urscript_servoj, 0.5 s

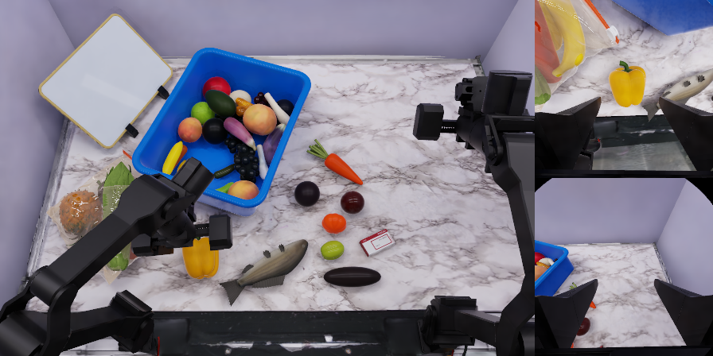R joints -2 70 74 -44 0 1, 354 -314 281, 77 -3 -63, -4 -100 0, 86. L joints -33 66 52 -70 5 -37, 150 190 105, 3 -12 -99, 6 -99 12, 84. Camera -165 41 948, 49 0 -87, 1 -100 0
servoj([-0.0274, 1.2147, 1.2943, -0.7606, 0.0054, 0.0117]) # right
rq_move(0) # right
servoj([-0.5782, 1.1550, 0.9056, -1.2261, 0.0805, -0.6382]) # left
rq_move(6) # left

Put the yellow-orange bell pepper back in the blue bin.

servoj([-0.6799, 1.2092, 0.7677, -1.0435, 0.0115, -0.7833]) # left
rq_move(0) # left
